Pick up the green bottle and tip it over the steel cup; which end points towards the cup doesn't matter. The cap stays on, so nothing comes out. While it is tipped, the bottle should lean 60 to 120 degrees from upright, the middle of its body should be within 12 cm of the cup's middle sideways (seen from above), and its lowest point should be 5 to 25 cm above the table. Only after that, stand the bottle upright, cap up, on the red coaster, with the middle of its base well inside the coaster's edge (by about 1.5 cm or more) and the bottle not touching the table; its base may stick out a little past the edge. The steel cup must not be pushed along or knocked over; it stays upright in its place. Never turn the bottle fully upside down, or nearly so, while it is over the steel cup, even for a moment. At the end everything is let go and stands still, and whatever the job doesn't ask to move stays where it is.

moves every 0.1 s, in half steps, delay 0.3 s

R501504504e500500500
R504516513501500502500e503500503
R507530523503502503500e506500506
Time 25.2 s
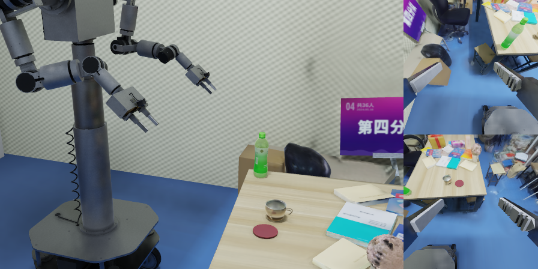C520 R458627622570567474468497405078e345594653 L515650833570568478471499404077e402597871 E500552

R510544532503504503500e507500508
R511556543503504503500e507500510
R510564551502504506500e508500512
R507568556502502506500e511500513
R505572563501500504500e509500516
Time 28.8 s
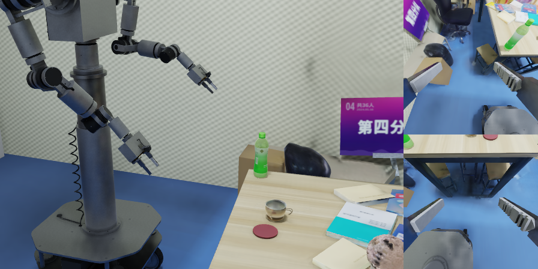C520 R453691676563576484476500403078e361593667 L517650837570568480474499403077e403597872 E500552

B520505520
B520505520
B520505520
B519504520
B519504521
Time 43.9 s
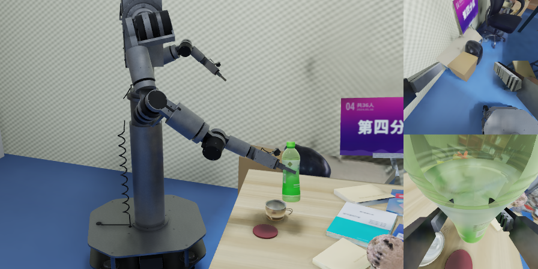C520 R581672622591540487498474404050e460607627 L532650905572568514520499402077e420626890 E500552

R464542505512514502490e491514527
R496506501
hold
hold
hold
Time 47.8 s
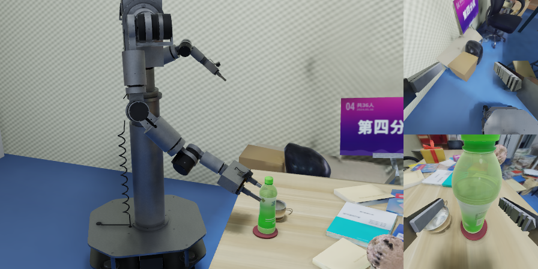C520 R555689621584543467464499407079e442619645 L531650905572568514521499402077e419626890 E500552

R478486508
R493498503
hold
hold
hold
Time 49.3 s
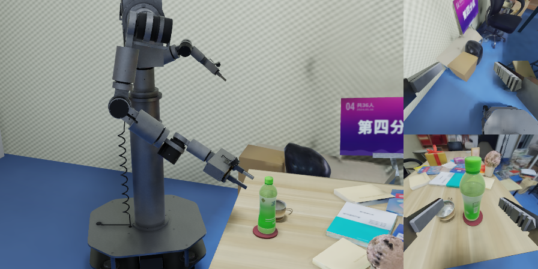C520 R544681625583544466463499407079e426617649 L531650905572568514520499402077e420626890 E500552

done
